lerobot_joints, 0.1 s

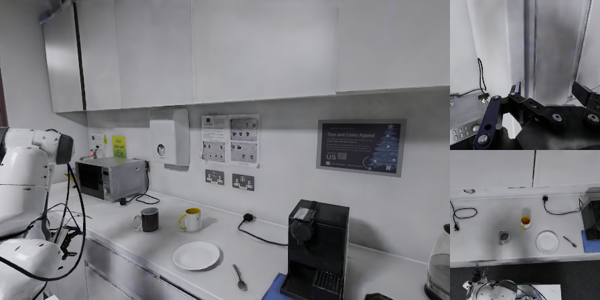R joints 29 18 41 -144 -103 118 62, 312 407 -42, 85 4 -52, -52 -2 -85, 88. Camera -102 -773 562, 80 58 -14, 58 -81 -1
{"j1.pos": 29.5, "j2.pos": 18.1, "j3.pos": 40.8, "j4.pos": -143.6, "j5.pos": -102.8, "j6.pos": 117.8, "j7.pos": 62.3, "grip.pos": 100}

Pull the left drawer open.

{"j1.pos": 30.3, "j2.pos": 24.6, "j3.pos": 39.5, "j4.pos": -140.6, "j5.pos": -104.9, "j6.pos": 115.7, "j7.pos": 63.4, "grip.pos": 100}
